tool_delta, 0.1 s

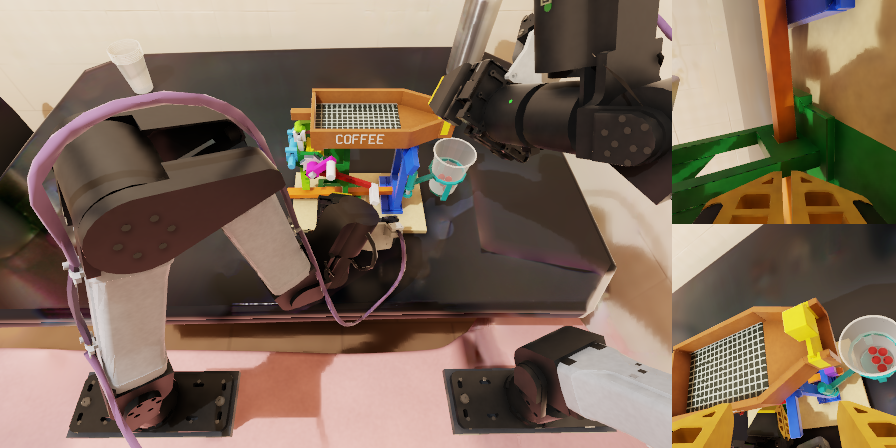R 157 287 370, -23 57 79, 86 50 -11, 50. L 13 507 399, 13 35 93, -8 93 -35, 0. Camera 547, 0 82 57, 100 0 0

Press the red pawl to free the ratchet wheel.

R500500500500500500501 L505485506504502496500
